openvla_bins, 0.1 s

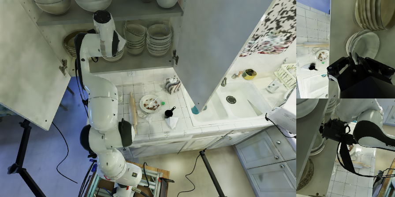R -227 -304 888, -13 8 99, -22 -97 5, 15. Camera 1165, 0 -56 -83

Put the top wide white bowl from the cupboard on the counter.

128 128 130 128 128 128 46
